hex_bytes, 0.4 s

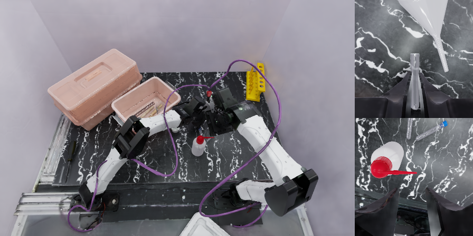R 171 705 389, -12 91 40, 96 0 29, 38. L 148 878 545, 60 68 41, 57 0 -82, 11. Camera 897, 1 84 54, 100 -2 0

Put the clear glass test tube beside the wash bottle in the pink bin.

8008008008008008009588BF7C167781E7F87F4F7A
